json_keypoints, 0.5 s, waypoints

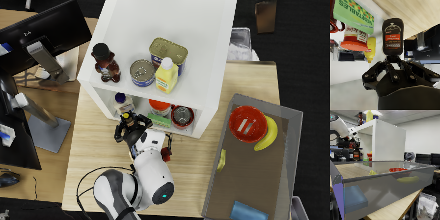R 618 116 199, 77 40 -49, -47 88 -1, 31. Camera 355 -24 1085, 31 0 -95, 2 -100 0
{"arm": {"points": [524.7, 67.3, 257.9, 629.6, 93.3, 199.9, 605.6, 138.4, 199.1]}}

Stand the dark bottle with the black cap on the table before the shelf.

{"arm": {"points": [441.9, 74.8, 252.7, 538.5, 119.1, 196.0, 528.5, 136.4, 196.0]}}
